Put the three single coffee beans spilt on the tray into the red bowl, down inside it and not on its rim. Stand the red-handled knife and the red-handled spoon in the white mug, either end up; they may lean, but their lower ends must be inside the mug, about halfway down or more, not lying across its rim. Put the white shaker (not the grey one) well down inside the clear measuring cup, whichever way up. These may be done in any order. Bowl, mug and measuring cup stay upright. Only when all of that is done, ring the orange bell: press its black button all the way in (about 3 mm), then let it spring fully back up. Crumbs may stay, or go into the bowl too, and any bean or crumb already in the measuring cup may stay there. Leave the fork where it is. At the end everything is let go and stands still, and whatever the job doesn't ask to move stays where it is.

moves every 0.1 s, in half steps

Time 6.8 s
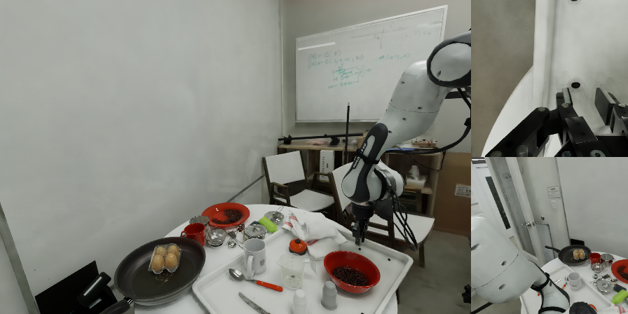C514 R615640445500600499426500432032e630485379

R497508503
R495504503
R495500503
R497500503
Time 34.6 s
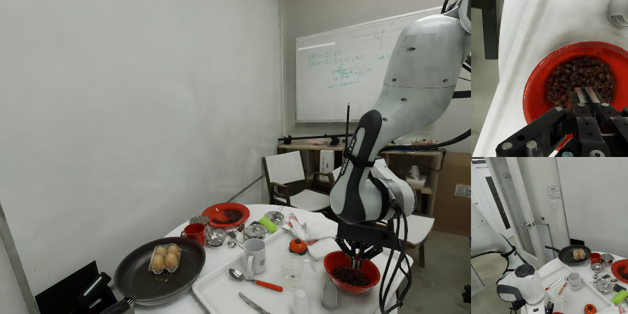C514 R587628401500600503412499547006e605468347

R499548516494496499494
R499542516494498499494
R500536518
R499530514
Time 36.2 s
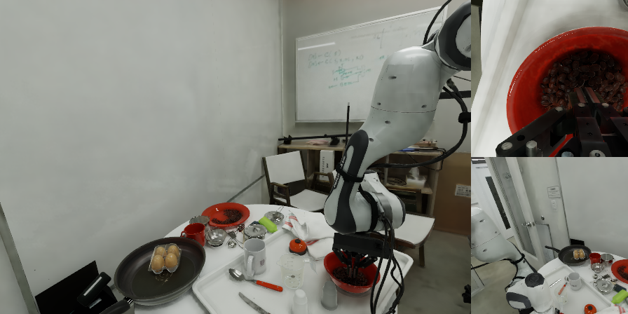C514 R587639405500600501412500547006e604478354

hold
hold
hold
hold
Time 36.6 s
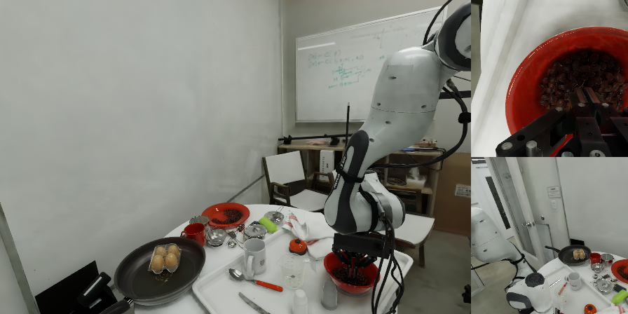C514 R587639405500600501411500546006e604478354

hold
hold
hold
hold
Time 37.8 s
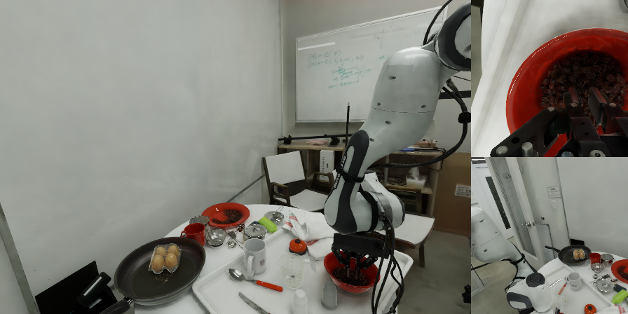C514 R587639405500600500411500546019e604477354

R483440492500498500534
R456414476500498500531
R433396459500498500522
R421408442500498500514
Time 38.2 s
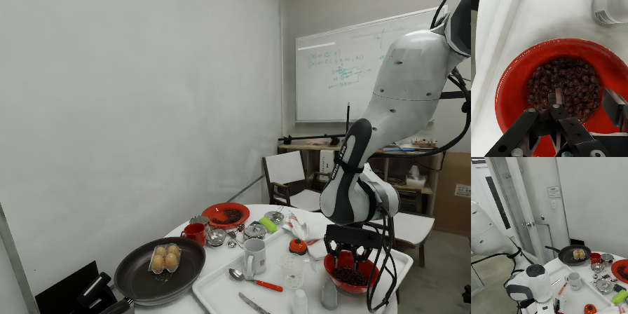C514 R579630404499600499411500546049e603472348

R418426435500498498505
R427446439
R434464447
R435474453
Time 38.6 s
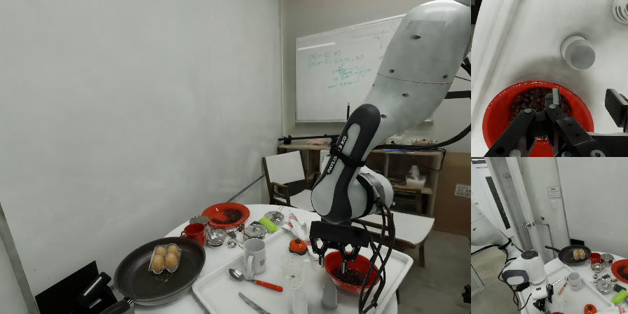C514 R566623395499600499411500545052e601468338

R429478458
R422482463
R416488463
R417494466
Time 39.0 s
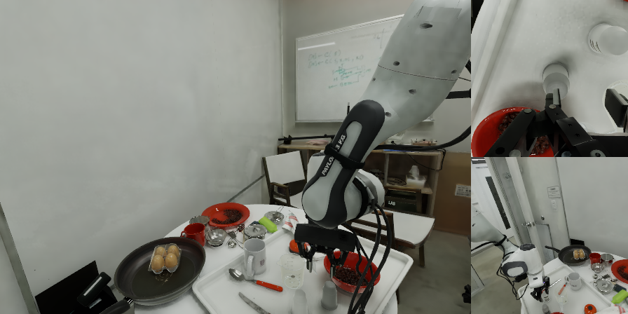C514 R554620388499600498411500545052e598468332

R441500479
R450512485
R459520491
R459522493503498497500
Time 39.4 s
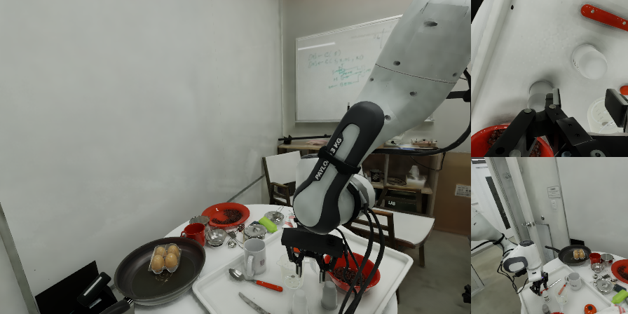C514 R546621384499600498411500545052e596469328

R461522491
R465520492
R471518494
R474514496
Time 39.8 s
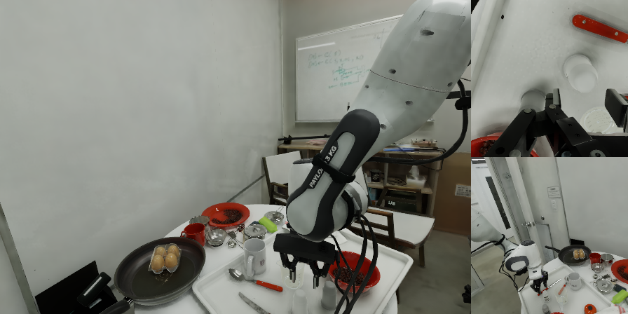C514 R542623382500600498411500545052e594473327

R476512497
R484510499
R488508499
R494506501
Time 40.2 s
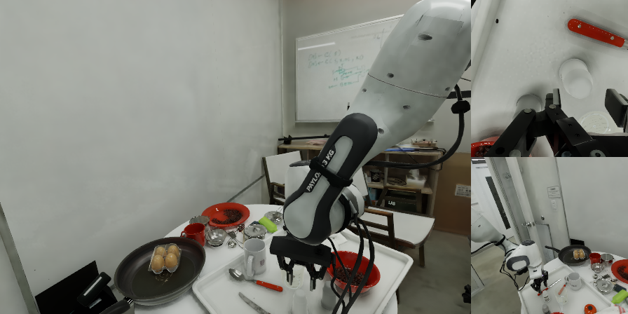C514 R540624382500600498411500545052e593474327

R496504501
R496508501
R496514501
R496516501
R496514501
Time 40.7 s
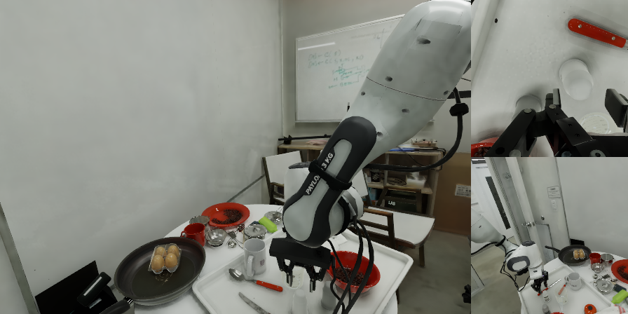C514 R540625382500600498410501545052e592475327

R496510501
R496504501
R496502501
hold
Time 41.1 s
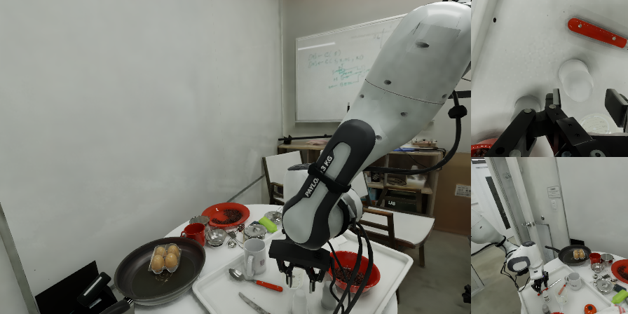C514 R539626382500600499410501544052e592476327

hold
hold
hold
hold
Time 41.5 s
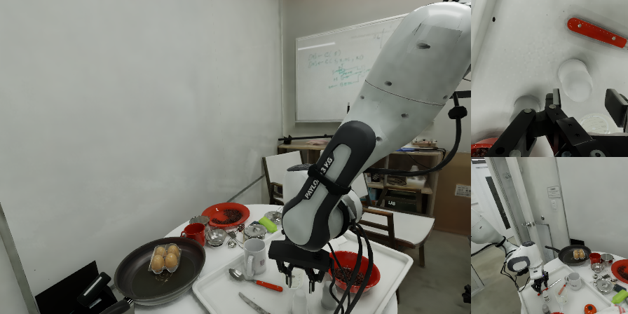C514 R539626382501600500410501544052e592477326

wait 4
R498512500
R498524500
R498532500
R498538500
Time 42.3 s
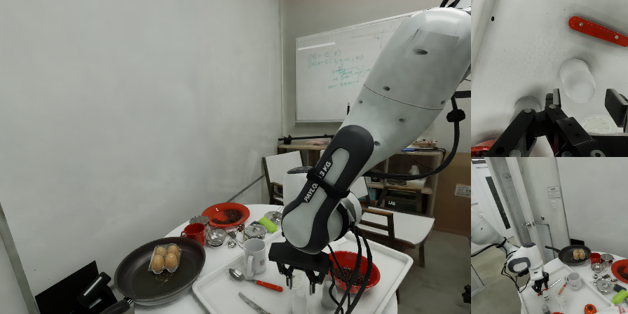C514 R540629382501600499411502545052e591478326

R496530499
R494520501
R491510502
R491502502
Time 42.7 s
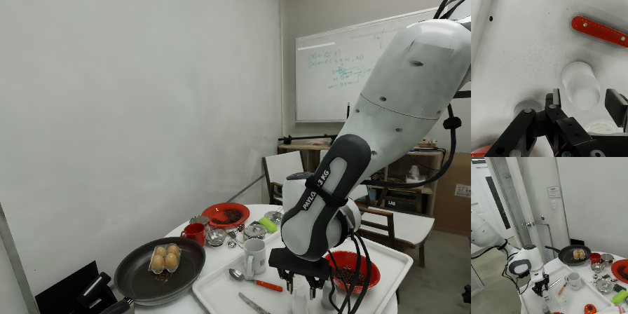C514 R540631382502600499411502545052e590481326

R493506503
R498510502
R500512502
R502512502
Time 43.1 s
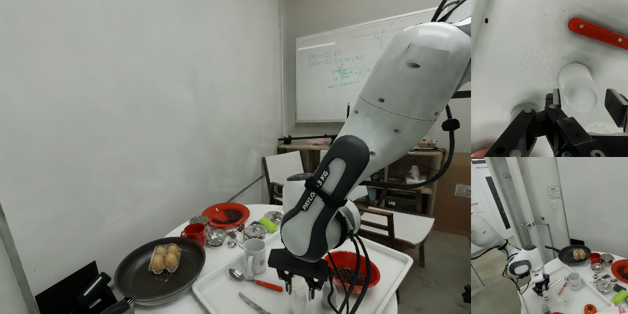C514 R539632382501600499411501545052e590481327

R500508502502496502460
R500506502502496502460
R500502500500498502460
R502502500500498502460
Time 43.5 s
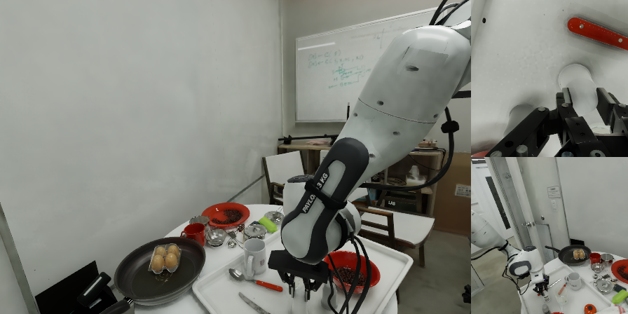C514 R539633382500600500411500545032e590482328

R500474502500498500468
R497448503500498500469
R496404507500486500469
R498364510500474500490
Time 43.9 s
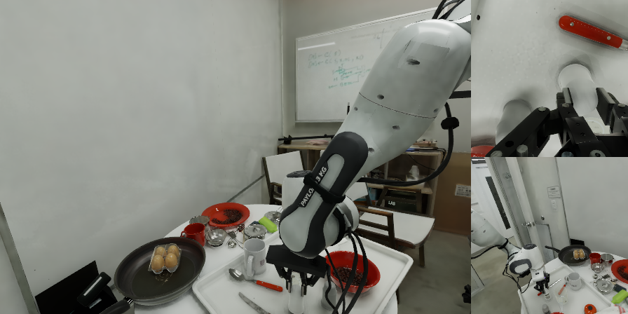C514 R537631383498600501410498544031e590480328

R510338521499464496490
R523326527495460493490
R535360545495462493490
R541398556495466493490
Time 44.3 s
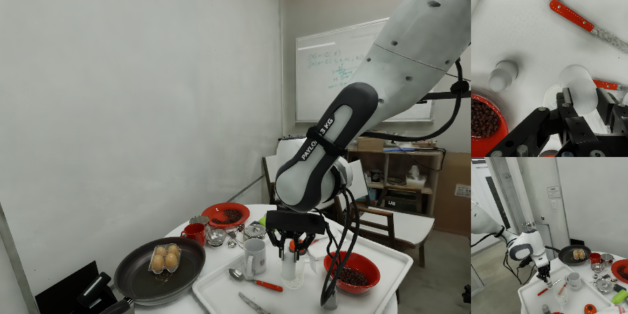C514 R534609391496600502404496528031e597468327

R545436565496468491490
R541466548496476491490
R534494542496480491490
R523510536498482491490
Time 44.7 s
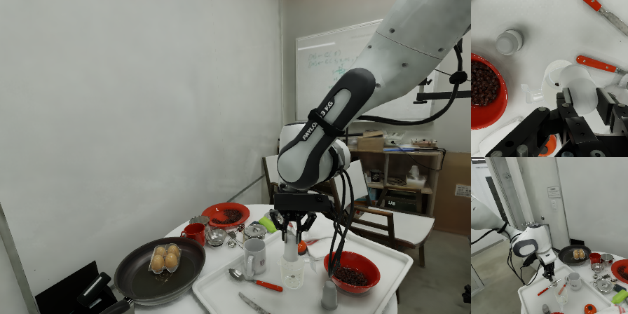C514 R538602402497600501401496515031e600465333

R517520532498482491490
R514524530498484491490
R512524527497486493490
R511520523497488493490
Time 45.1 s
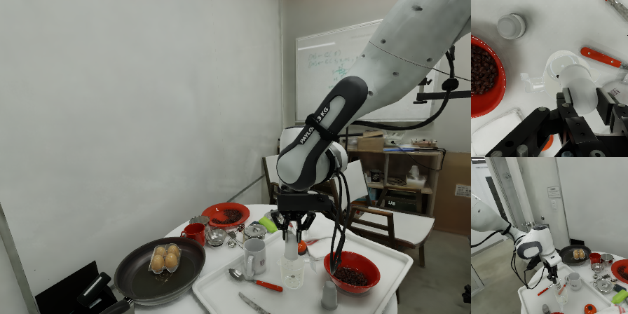C514 R539605406497600501400497508031e600467336

R508516518497490493490
R507512516497492493490
R506510510497492493490
R507506504497494493490
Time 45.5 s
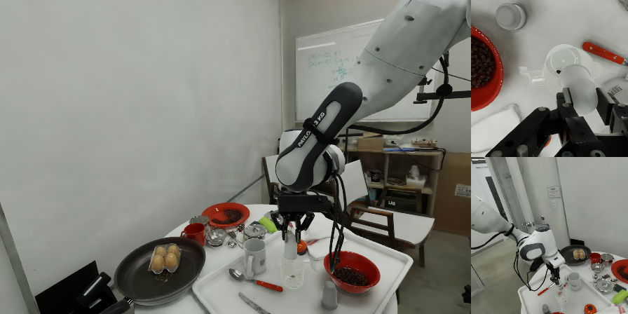C514 R539607409497600501400497506031e599469338

R508502500497494493490
R509500498497496493490
R509498496497496493490
R509504496495496493490
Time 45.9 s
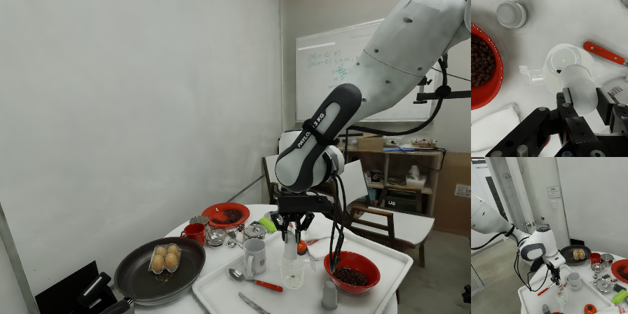C514 R540608409498600501400498504031e599470338

R507510497497498493490
R504512499
R504510499
R502508498
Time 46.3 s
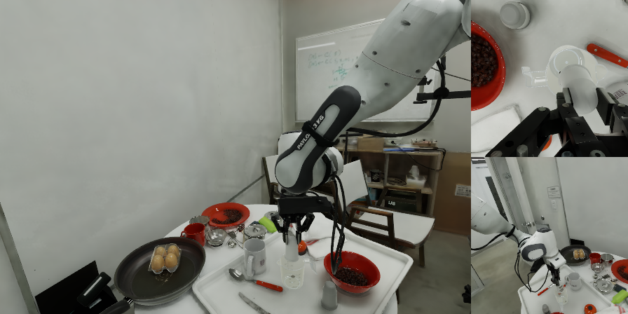C514 R540609409499600500400499503031e599471339

R502504498
hold
hold
hold
R502512498
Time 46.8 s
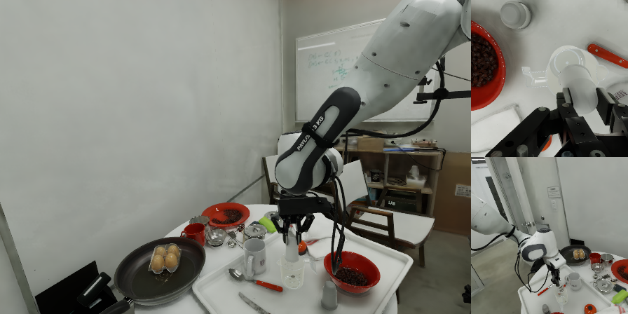C514 R540610409500600500400500503031e599471339

R502524498
R500542498
R500558500
R498568502
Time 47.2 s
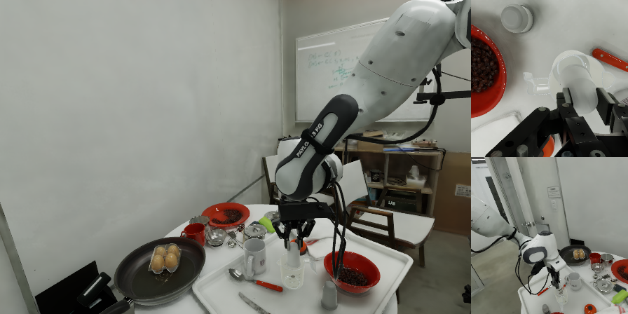C514 R541615408501600498400501503031e598474340

R495572505
R492570508
R490566510503504505490
R487556512505504505490
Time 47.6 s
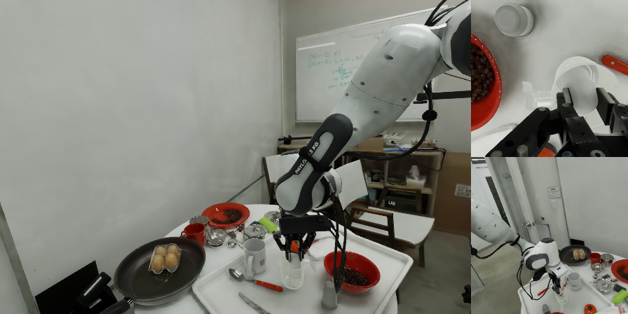C514 R542623407503600498400503502031e596480342

R487548512505504505490
R488536510505504505490
R488528508505504507490
R488520508503504507490
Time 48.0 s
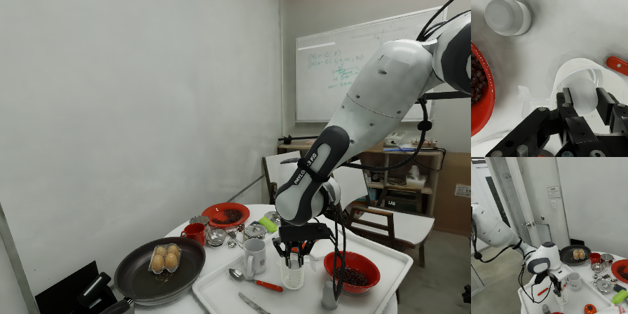C514 R542630408503600498400503502031e595485344

R489514506503504507490
R490508508503504507514
R490504506503504505508
R491502504503504505508
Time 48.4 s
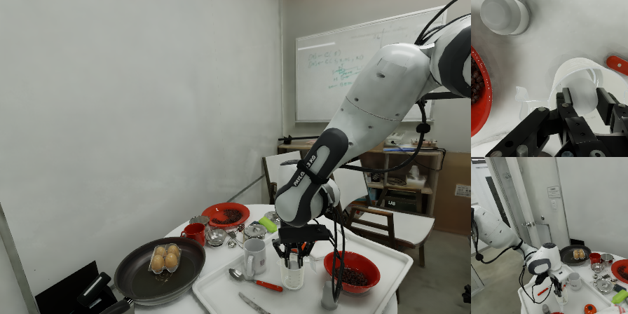C514 R541631408502600498400502502035e594486345

R491502504503504505508
R496492499503504505500
R501480496503502505500
R492460498506484501500
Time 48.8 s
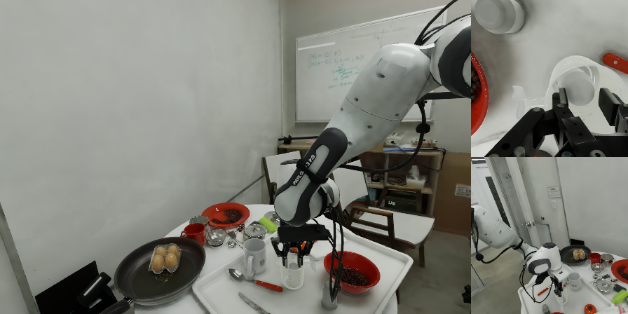C514 R540630409501600499400501503039e594486344

R482442498507468497500
R466426497508454493492
R458420495508446490492
R451428491507442487494
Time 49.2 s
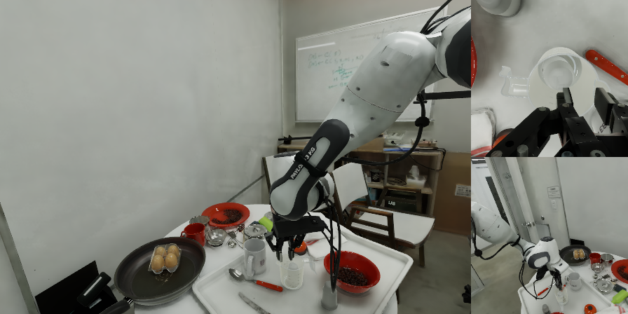C514 R534623409501600503401501484031e594483343

R449438491507440485500
R444458492507438485500
R442474492507438485500
R442500494509438486500
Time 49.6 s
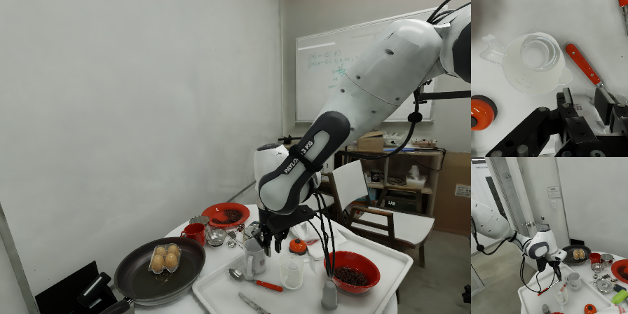C514 R524616407503600507410506457031e593484340

R440526493510438484500
R448552495510438484500
R454570496510438484500
R466578499509440486500
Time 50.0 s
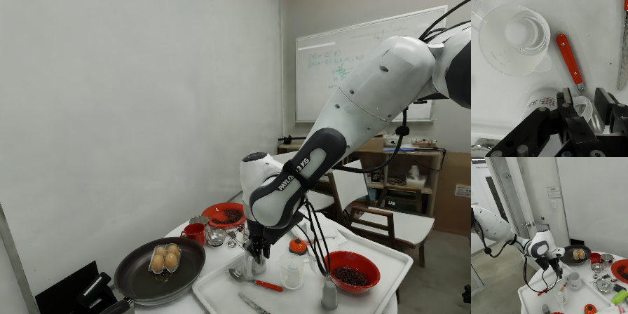C514 R516622405506599512426512434031e591491339

R477574503509444488500
R482560506508454490500
R487548512508460492500
R489538512507466495500
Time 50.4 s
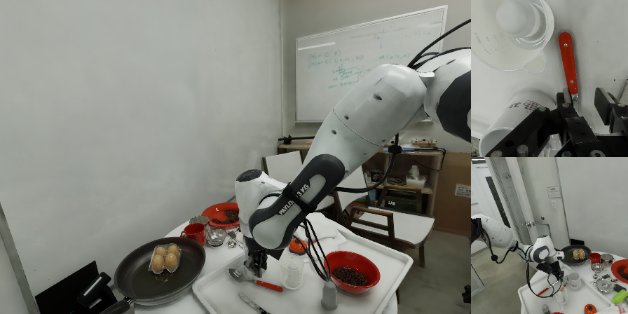C514 R515632405508598515442517420031e589500340

R491530512507468497500
R495526513505472497500
R495522511505476497500
R495520511505478497500
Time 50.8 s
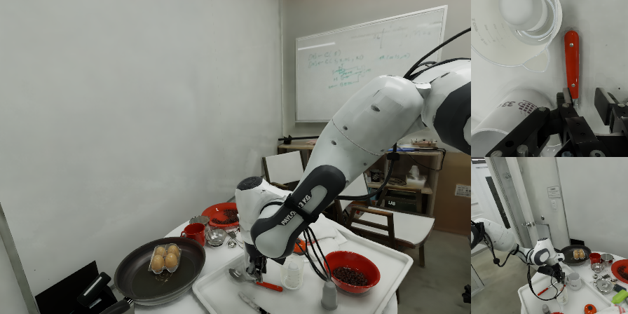C514 R515636405508598517451519415031e589504340

R494514509504482499500
R494508507504486501500
R494502507504490501500
R494500507502492500500
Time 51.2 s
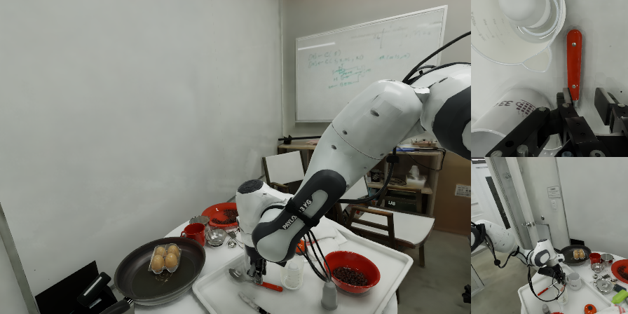C514 R515638406508598518454520413031e589505340

R496504507502492500500
R496510509502492500500
R498512508502494500500
R497510505
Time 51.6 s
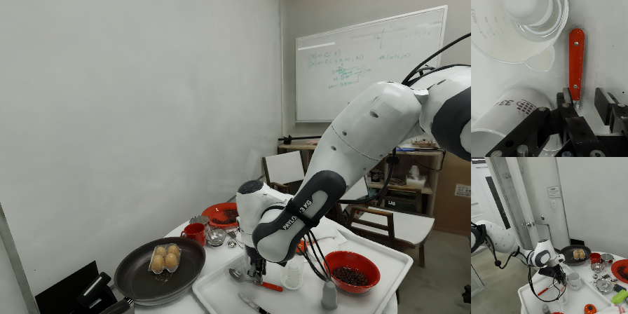C514 R515638406507598518455520413031e589506341

R497506505
R495504503
R495502503
R497500503
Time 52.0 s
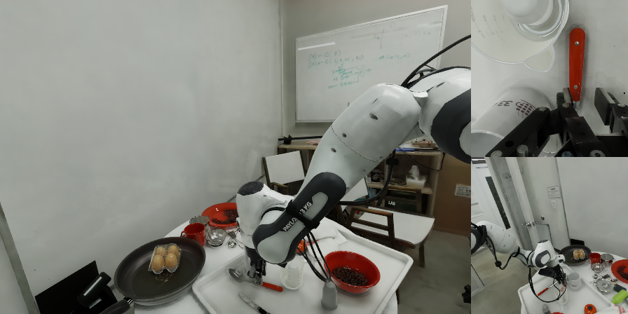C514 R515639406507598519456520413031e589507341

R497500503
hold
hold
hold
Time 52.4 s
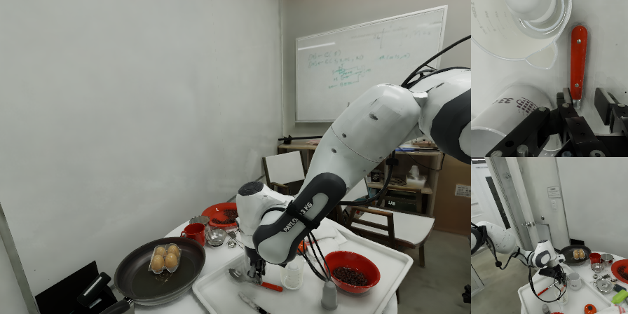C514 R514639407507598519457520412031e589507341

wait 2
R500512502500496500500
R499524504500494500500
R501532506
R500536508
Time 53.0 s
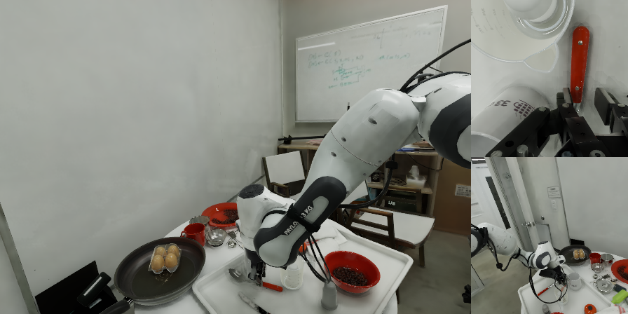C514 R515642407507598519459520411031e589509342

R500526508
R497516505
R495506503
R496500501
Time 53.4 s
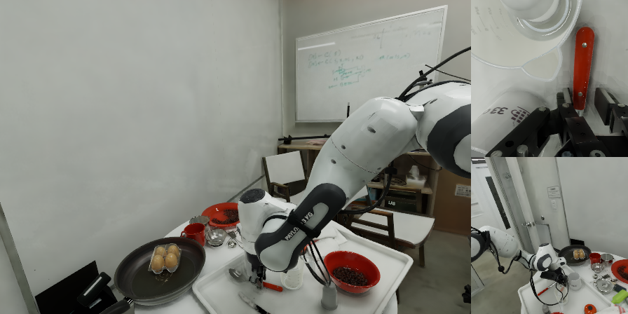C514 R515645408506598520459520411031e589512342

R496500501
R500504502
R500508502
R502512500
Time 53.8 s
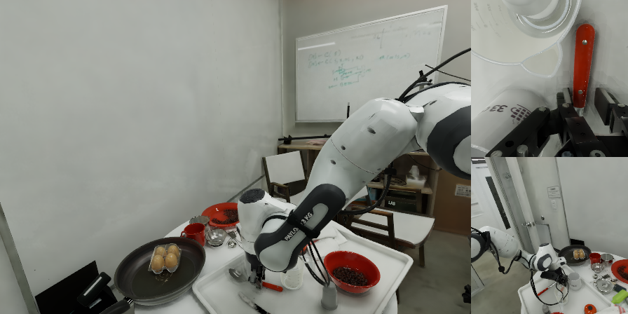C514 R514645408506598520459520411031e589513343

R502512500
R502512500
R502510502
R502506502
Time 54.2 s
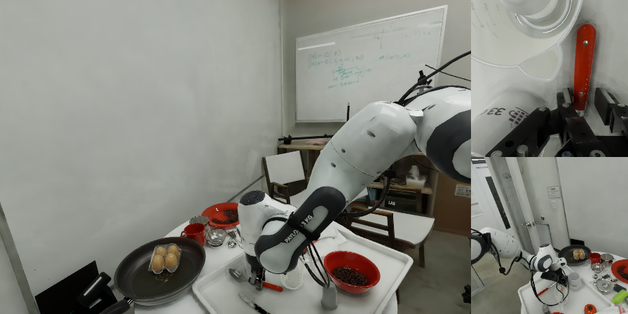C514 R514646409506598520459520411031e590514343

R502506500500500498469
R502506498500500498469
R504506499500500498472
R504504499500500498481
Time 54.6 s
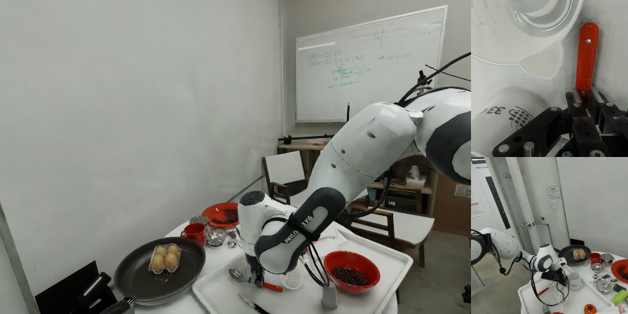C514 R514646409506598520459521411013e590514343

R494486478505508505487
R485466458512514513487
R469446436520524521487
R464426421525530526490
